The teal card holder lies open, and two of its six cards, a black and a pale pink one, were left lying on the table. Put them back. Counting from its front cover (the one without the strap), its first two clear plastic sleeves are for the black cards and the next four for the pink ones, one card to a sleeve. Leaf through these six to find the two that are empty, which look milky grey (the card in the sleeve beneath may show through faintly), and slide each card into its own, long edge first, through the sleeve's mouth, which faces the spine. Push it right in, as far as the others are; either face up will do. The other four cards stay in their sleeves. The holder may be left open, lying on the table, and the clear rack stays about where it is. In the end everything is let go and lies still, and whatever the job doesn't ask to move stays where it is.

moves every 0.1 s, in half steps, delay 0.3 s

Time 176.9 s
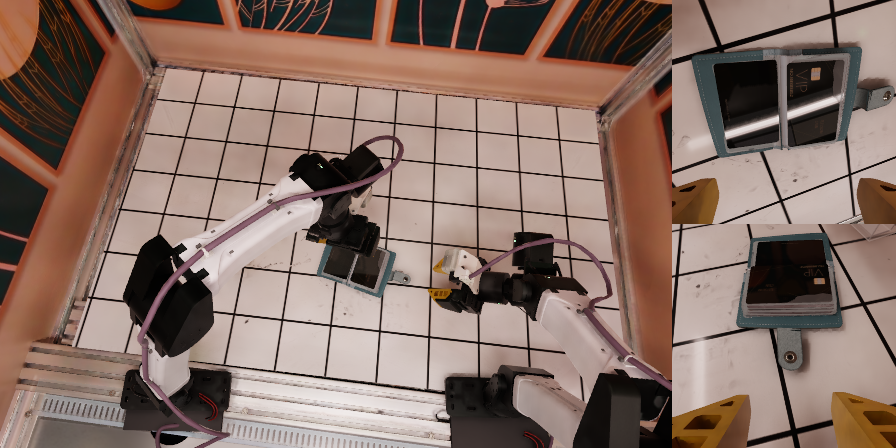C569 R550699299422558523531504595040 L509689312522597493592477467068

hold
hold
hold
hold
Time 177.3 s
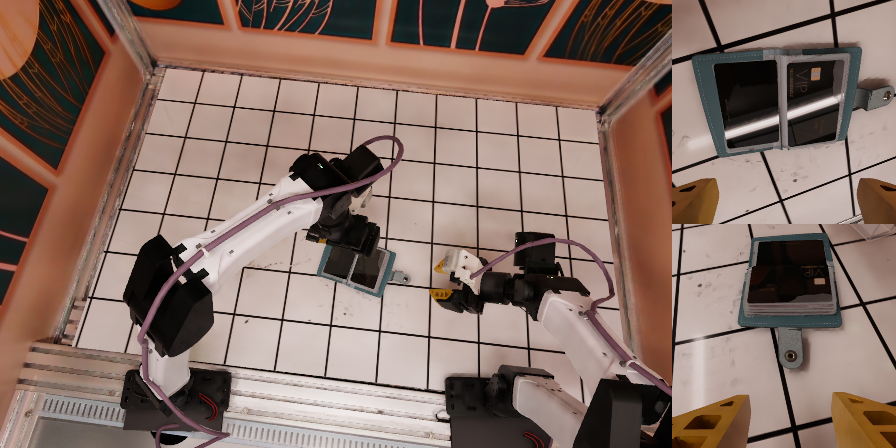C569 R550699298422558523531504595040 L509689312522597493592477467068

hold
hold
hold
hold
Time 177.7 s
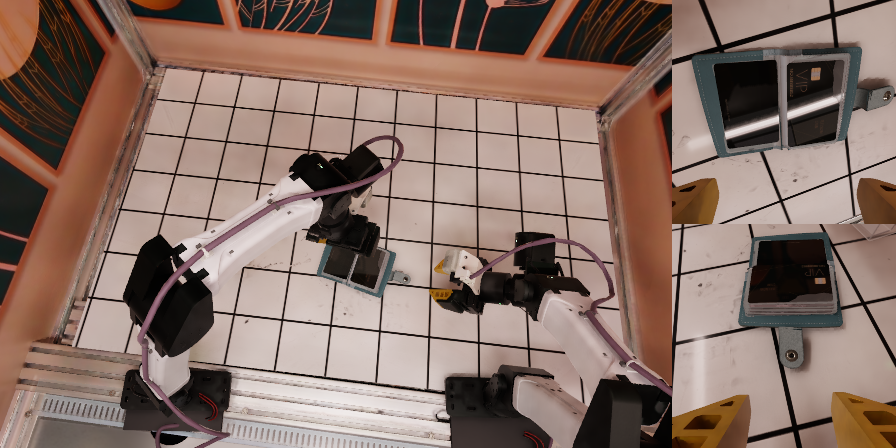C569 R550699298422558523531504595040 L509689312522597493592477467068

hold
hold
hold
hold
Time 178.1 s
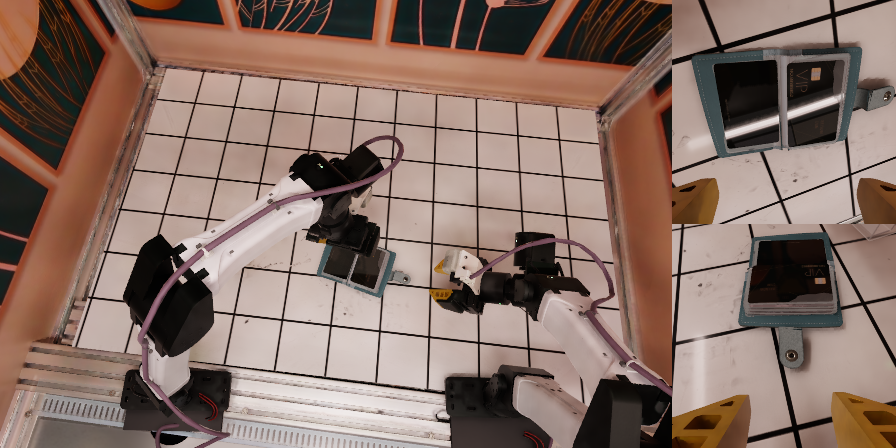C569 R550699298422558523531504595040 L509689312521597493592477467068

hold
hold
hold
hold
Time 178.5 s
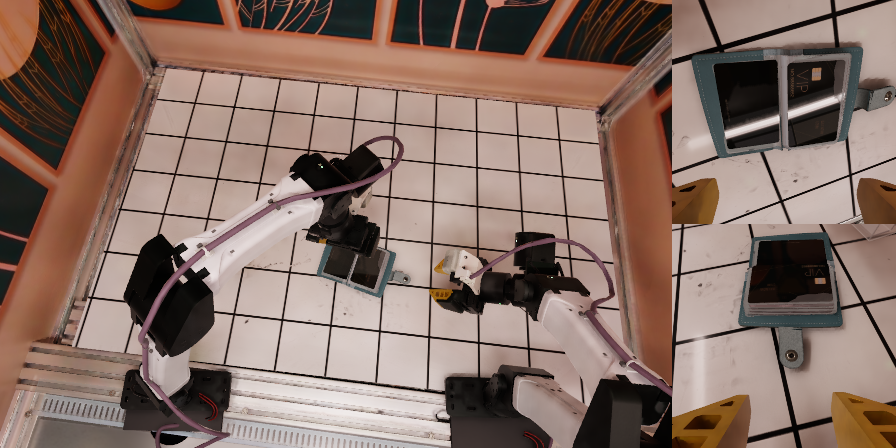C569 R550699298422558523531504595040 L509690312521597492592477467068

done
